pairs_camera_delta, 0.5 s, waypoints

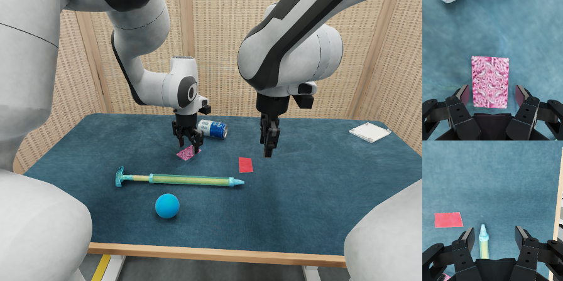R 146 14 633, 1 84 54, -5 54 -84, 56. L -86 26 893, 0 84 54, 76 36 -55, 66. Camera 542, 0 -84 -55

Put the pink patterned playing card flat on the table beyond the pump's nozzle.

R: rotation rx=+0.0 ry=-0.1 rz=+0.1 grip=+1 | L: position x=+1 y=+10 z=+14 rotation rx=+0.3 ry=+0.1 rz=-0.1 grip=+1
